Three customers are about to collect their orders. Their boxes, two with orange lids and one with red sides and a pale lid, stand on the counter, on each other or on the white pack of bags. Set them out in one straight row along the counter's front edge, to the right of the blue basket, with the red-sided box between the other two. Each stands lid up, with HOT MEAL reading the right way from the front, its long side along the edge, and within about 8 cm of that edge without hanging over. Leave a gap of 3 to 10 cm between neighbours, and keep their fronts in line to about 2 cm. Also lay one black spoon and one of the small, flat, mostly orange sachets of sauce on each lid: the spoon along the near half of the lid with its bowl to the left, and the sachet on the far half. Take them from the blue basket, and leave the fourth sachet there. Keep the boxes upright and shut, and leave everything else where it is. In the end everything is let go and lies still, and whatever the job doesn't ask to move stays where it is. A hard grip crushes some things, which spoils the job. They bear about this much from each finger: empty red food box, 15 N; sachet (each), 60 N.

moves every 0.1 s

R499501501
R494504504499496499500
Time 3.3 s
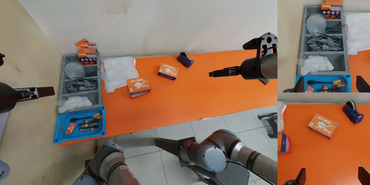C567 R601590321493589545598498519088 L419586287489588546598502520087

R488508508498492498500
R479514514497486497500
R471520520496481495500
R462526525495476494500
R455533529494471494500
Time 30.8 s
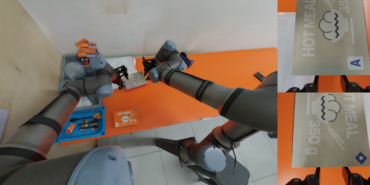C567 R527670357468594488463500593041 L484670340532594513537500407040

R510494485 L510493487
R512497483500502500500 L512496485500502500500
R513498481 L513497483
R514499480 L513498482
R514500479 L513499481500502500500
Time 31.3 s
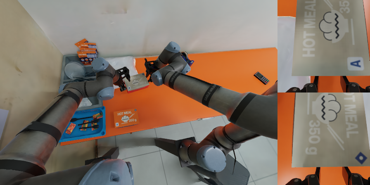C567 R531669352468594488465500594041 L488668335532594512536500407040

R514501479500502500500 L514500481
R514501479 L514500481500502500500
R514501478 L514500481
R512501481 L512500484
R512501481500502500500 L512500484500502500500
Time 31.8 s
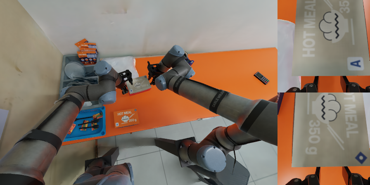C567 R535669346468594489466500594041 L492668330532594512534500406040

R512501481 L512500484
R513501480 L513500483
R513501479500502500500 L513500482500502500500
R514501479 L514500482
R514501479 L514500482500502500500
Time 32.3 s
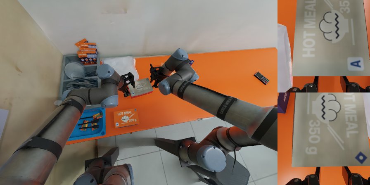C567 R539668340468594489468500595041 L495668325532594511533500405040

R514501479499502500500 L514500482
R512501481 L512500484500502500500
R512501481 L512500484
R512501481 L512500484500502500500
R513501480500502500500 L513500483
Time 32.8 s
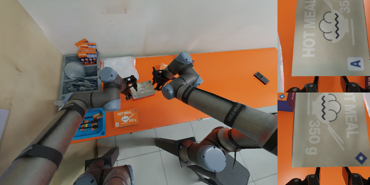C567 R542668335468594489469500595041 L499668320532594510531500405040

R513501479 L513500482500502500500
R514501479 L513500482
R514501479500502500500 L514500481500502499500
R514501479 L514500481
R512501482 L512500484
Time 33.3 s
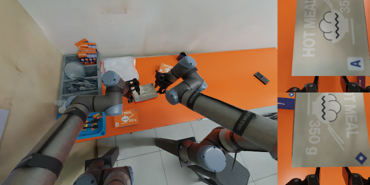C567 R546668329468594490471500596041 L502667315532594510529500404040

R512501482500502500500 L512500484500502499500
R512501481 L513499484
R513501480 L513499483
R514501479500502500500 L514499482500502500500
R514501479 L514500482
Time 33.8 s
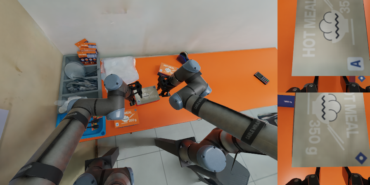C567 R550668323468594491473500596041 L506667310533594509528500404040

R514501479 L514500481
R514501479500502500500 L514500481500502500500
R512501481 L512500484
R512501481 L512500484
R512501481500502501500 L512500484500502500500
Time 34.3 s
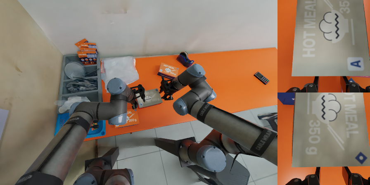C567 R554668318467594492474500597041 L510667305533594508526500403040

R513501480 L513500483
R513501479 L513500482
R514501479499502500500 L513500482500502500500
R514501479 L514500482
R514501479 L514500482500502500500
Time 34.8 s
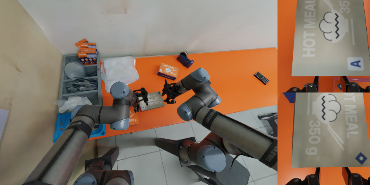C567 R558667312467594492476500597041 L514667300533594508524500403040

R512501481 L512500484
R513501481500502500500 L512500484500502500500
R513501481 L512500484
R513501480 L513500483500502499500
R514501479500502500500 L513500482
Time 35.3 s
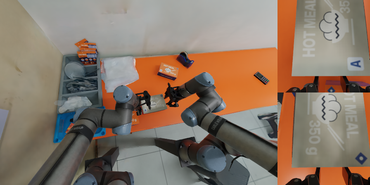C567 R562667306467594493478500597041 L517667296533594507523500403040

R514501479 L513500482500502499500
R514501479 L514500481
R514501478499502500500 L514500481500502500500
R512501481 L512500484
R512502481 L512500484
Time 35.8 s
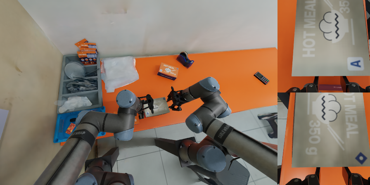C567 R566667300467594493479500598041 L521666290533594507521499402040

R512503481500502500500 L512501484501502500500
R512505482 L512503485
R511507483 L511506485
R510511485 L510509487
R508513487 L508512489
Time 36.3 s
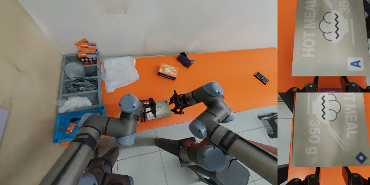C567 R569668295467594494481500598041 L524667286533594507520500402040

R506517490 L507516492
R505520492 L505519494
R503522495 L503522496
R502525497 L502524497
R501526498 L501525498
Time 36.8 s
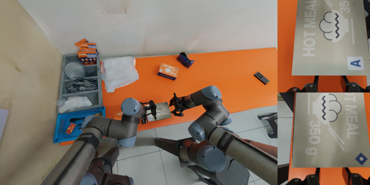C567 R570674293467594494481499598041 L525673284533594507519500402040

R501526498 L501526499
R500526499 L501526499
R500527498 L501526499
R500527499 L501526499
R500526499 L501525499
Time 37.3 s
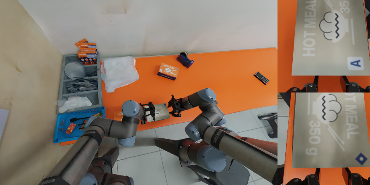C567 R570681293467594494481499598041 L525680284533594507519500402040

R500521499 L501521499
R501517498 L501516499
R502511499 L500511499
R503507499 L499507498
R505504500 L496504498
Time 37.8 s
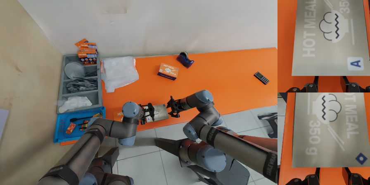C567 R570685293467594494481499598041 L526684284533594507519500402040

R508502500 L493502497
R508495500 L493495498
R507490500 L493489498
R505483500 L495483498
R504479500 L496479499
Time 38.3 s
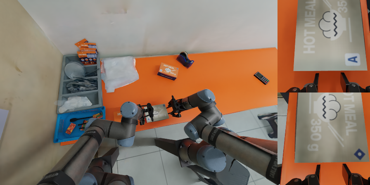C567 R572683293466594494481500598041 L524682284534594507519500402040

R503481500 L498480500
R502480500 L498479500
R502480500 L498479500
R502478500 L498477500
R502477500 L498476500
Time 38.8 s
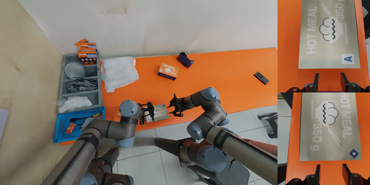C567 R572677293466594494481500598041 L523676284534594507519500402040

R502480500 L499479500
R502486500 L499485500
R502491500 L499491500
R502496500 L499495500
L499498500
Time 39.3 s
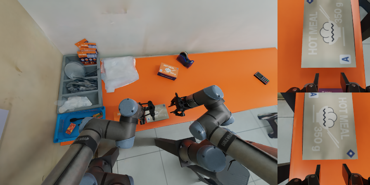C567 R573672293466594494481500598041 L523672283534594507519500402040

hold
hold
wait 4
R499499506500502500500
R499493524500505500500
R500486553500510500500
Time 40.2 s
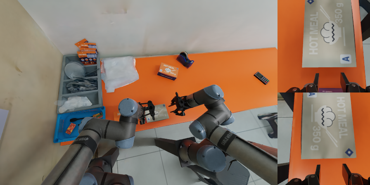C567 R573672295466594494482500598041 L523671284534594507519500402040

R505480586500515500500
R515479619500521500500
R515484601500517500500
R529488620500520500500
R546496633500522500500
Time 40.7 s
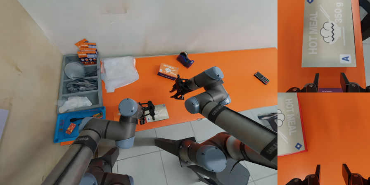C567 R576666325466594500500500600041 L523672284534594507519500402040

R541499609500518500500
R558507620500520500500
R572515620500521500500
R561514595500517500500
R570519592500517500500
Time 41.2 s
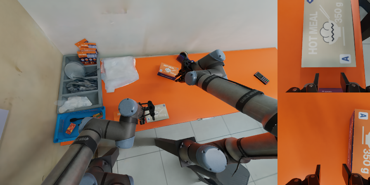C567 R593668360467594507521500598041 L523672283534594507519500402040

R568521580500515500500
R560519564500513500500
R544514545500509500500
R528509527500505500500
R515505514
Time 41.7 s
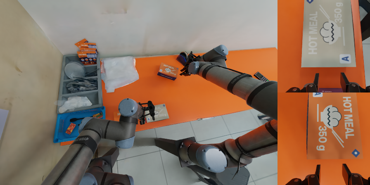C567 R609673378468594511532500595041 L523672283534594507519500402040

R507503507
R502501503
hold
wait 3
L501499503500501500500
L502497509
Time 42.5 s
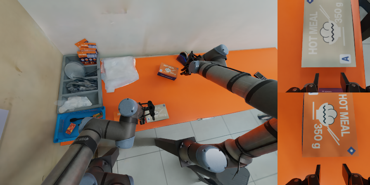C567 R610674379468594511532500595041 L523671284534594507519500402040

L504493519500503500500
L507490531499504500500
L510486544499505500500
L513483556499506500500
L516481568500507500500
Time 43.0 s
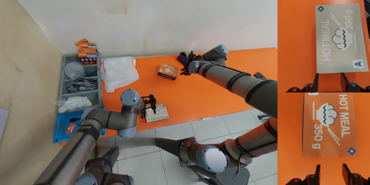C567 R610674379468594511532500595041 L525668294534594505515500401040

L519479579500507500500
L522479588500508501500
L524479596500509501500
L526481602499510501500
L528484606499511501500
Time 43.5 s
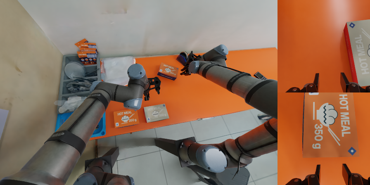C567 R610674379468594511532500595041 L532661320533594503507500400040

L530487608499512500500
L532491608500512500500
L533496606500512500500
L534500603500512500500
L534505598500513500500
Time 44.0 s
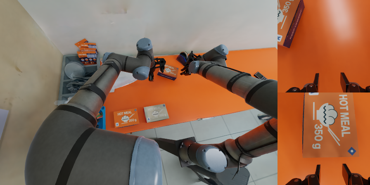C567 R610674379468594511532500595041 L541658353533594498495500400040

L533510592499513500500
L533515586499513500500
L532519578499512500500
L530522570500512500500
L528525561500511500500
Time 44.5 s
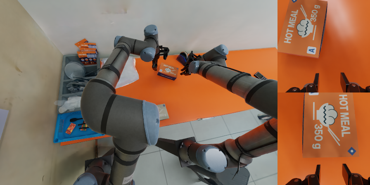C567 R610674379468594511532500595041 L550661378533594494482500402040

L526526552500511499500
L524527544499510499500
L522527536499509499500
L519526529499508500500
L516525523499507500500
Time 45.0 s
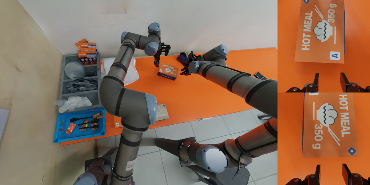C567 R610673379468594511532500595041 L557668392533594491472500404040

L513522517500506500500
L510519512500505500500
L507515508500504500500
L504511505
L502508502
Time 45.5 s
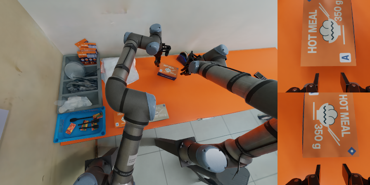C567 R610673379468594511532500595041 L560673396532594489468500405040

L501505501
L501504500
L500503500
L500503500
L500502500
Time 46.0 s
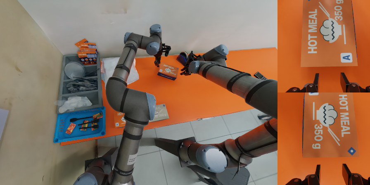C567 R610673379468594511532500595041 L560674396532594489467500406040

hold
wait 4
R500507500 L501505500
R499513501 L501511499
R498518501 L502516499
R498523500 L502520499
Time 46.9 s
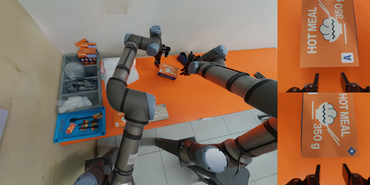C567 R610675379468594512532499595041 L561676396532594489467500406040

R497525500 L502521499
R497524500 L502521499
R497523500 L502521499
R497521500 L501519499
R497520500 L501518499
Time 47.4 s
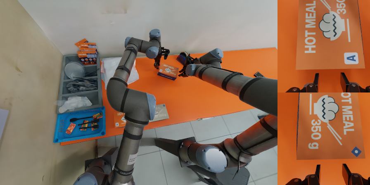C567 R609682380468594512532499595041 L561681396532594489467500406040

R497517500 L501515499
R495514500 L503513499
R494512501 L505510498
R494509501 L505507498
R493506501 L506505498
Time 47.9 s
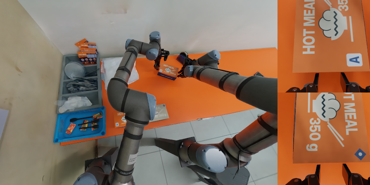C567 R608685380468594512532499595041 L562685395532594489467500406040

R493505501 L507504497
R493503501 L506503497
R494502501 L505501498
R495501501 L504501498
R496495500 L503495499
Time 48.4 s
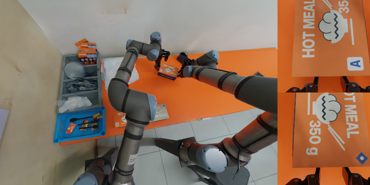C567 R606686380468594512533499595041 L563685395532594489467500406040

R497489500 L502489499
R498484500 L502483499
R498484501 L502484499
R498487501 L502487499
R498491501 L502490500
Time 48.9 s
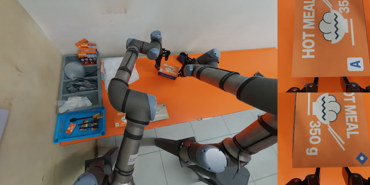C567 R606683380468594511533500595041 L563683395532594488467499406040

R498494501 L502492500
R498496501 L502493500
R498497501 L502495500
R498498501 L502496500
R498498501 L502498500
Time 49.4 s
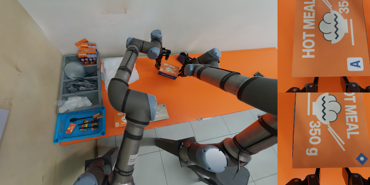C567 R606682380468594511533500595041 L563681395532594489467500406040

R498499500 L502499500
R498499500
R498499500
R498499500
R498499500
R498499500 L502501499
R498499500 L502501499
R498499500 L501501499
R498499500 L501501499
R499499496 L502501493
R501499492500498501500 L503501487500498500500
R502500488500497501500 L504501481500497500500
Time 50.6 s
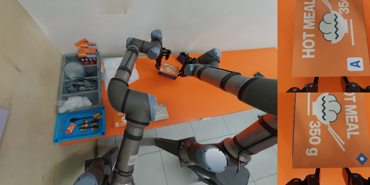C567 R607682380468594511532500595041 L563681394532594489468500405040

R503500486500496501500 L505501478500496499500
R503500484500495500500 L505501475500495499500
R504500483500495500500 L505501474500495499500
R504500483500495500500 L505501474500495499500
R503500486500496500500 L504501478500496500500
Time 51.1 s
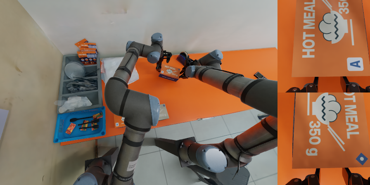C567 R608682375468594510528500596041 L564681387533594491472500404040

R503500486500496501500 L505501478499496500500
R503500486500496501500 L505501478499496500500
R503499485500495501500 L505501477500496500500
R503499484500495501500 L505501475500495500500
R503499483500495500500 L505501474500495500500
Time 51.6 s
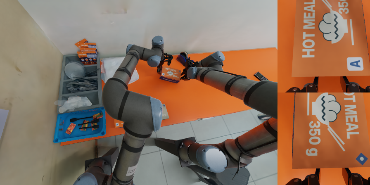C567 R610682371467594508524500597041 L565681381533594492477500403040

R503500483500495500500 L505501474500495500500
R503500483500495500500 L505501474500495500500
R502500486500495500500 L504501478500496499500
R503500486500495501500 L505501478500496499500
R503500486500495501500 L505501478500496499500
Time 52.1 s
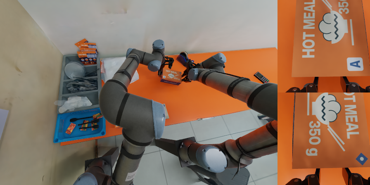C567 R611682366467594506519500598041 L566681374533594494482500402040

R503500485500495501500 L505501476500496499500
R503500484500495501500 L505501475500495500500
R503500483500495501500 L505501474500495500500
R503500483500495500500 L505501474500495500500
R503500482500495500500 L505501474500495500500
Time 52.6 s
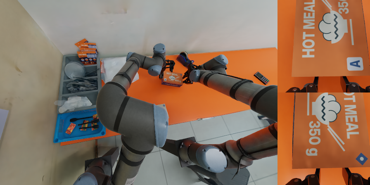C567 R612682362466594504514500599041 L567681367534594495487500401040

R502500485500496500500 L505501478500496500500
R502500486500496500500 L505501478500496500500
R502500486500496501500 L505501478500496500500
R503500485500495501500 L505501477500496499500
R503500484500495501500 L505501475500496499500
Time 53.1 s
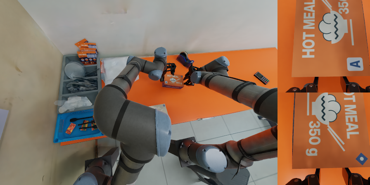C567 R613682358466594503509500600041 L568681361534594497491500400040

R503500483500495501500 L505501475500495499500
R503500483500495500500 L506501474500495500500
R503500483500495500500 L506501474500495500500
R502500485500496500500 L505501478500496500500
R502500485500496500500 L505501478500496500500
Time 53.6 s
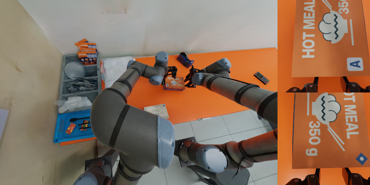C567 R615682353466594501504500600041 L569681354534594499496500400040

R502500485500495501500 L505501478500496499500
R502500484500495501500 L505501477500496499500
R502500484500495501500 L505501476500495499500
R502500483500495501500 L505501475500495500500
R502500483500495501500 L506501474500495500500
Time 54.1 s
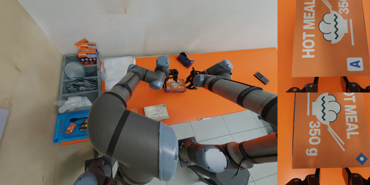C567 R616682348466594500499500600041 L571681348534594500501500400040

R502500483500495500500 L506501474500495500500
R502500486500496500500 L505501478500496500500
R502500484500496500500 L505501478500497500500
R502500483500497500500 L505500478
R503501481 L506500477500498499500
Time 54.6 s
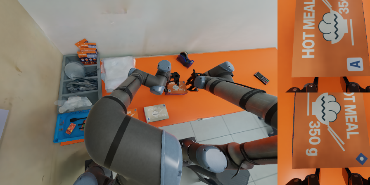C567 R617682344466594498495500600041 L572682341534594502505500400040

R503501479500498501500 L506500476
R503501478 L506501475
R503500478500498501500 L506501475500498499500
R502500480 L506501477
R502500481 L506501477
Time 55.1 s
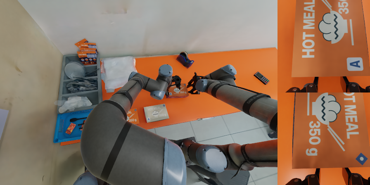C567 R618682338466594498493500600041 L573682334534594502507500400040

R502500480500498501500 L506500477500498500500
R502500480 L506500476
R503500479500498500500 L506500475
R503500478 L506500475500498500500
R503500478500498500500 L506501474
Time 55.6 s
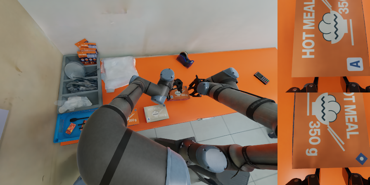C567 R620682332466594497492500600041 L575682327534594503509500400040

R503501480 L506501477
R502501480500498501500 L506501477
R502501480 L506501477500498499500
R502501479500498501500 L506500476
R502500478 L506500475
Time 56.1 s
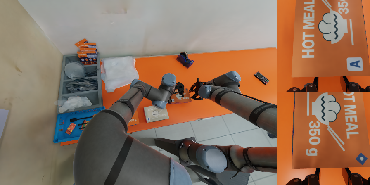C567 R621683326467594497490500599041 L576682321534594503511499401040

R502500478500498501500 L506500475500498500500
R503500478 L506500475
R502500480499498501500 L505500477
R502500480 L505500477500498500500
R502501480499498500500 L505501477
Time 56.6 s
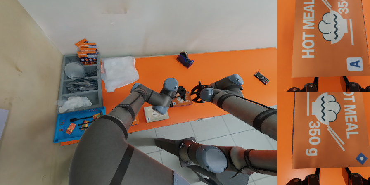C567 R622682320466594496488500599041 L577682314533594504512499401040

R502501479 L506501476
R503501478500498500500 L506501476501498499500
R503501478 L506500475
R503501477500498501500 L506500475
R502501480 L506500478500498499500
